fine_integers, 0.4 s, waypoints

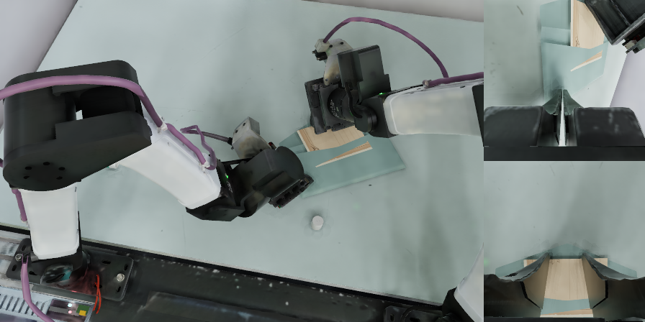R 390 -82 21, 61 34 -71, 50 -87 1, 46. L 239 -58 20, 73 -38 -57, 32 -55 77, 0. Camera -126 -5 689, 49 9 -87, 18 -98 0
38981,-8188,2105,-26522,-7126,-10935,4644,23852,-5757,1956,21435,8324,7873,0

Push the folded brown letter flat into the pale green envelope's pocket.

35391,-9688,1945,-26949,-7231,-10109,4642,23469,-4984,797,21981,8280,7818,0
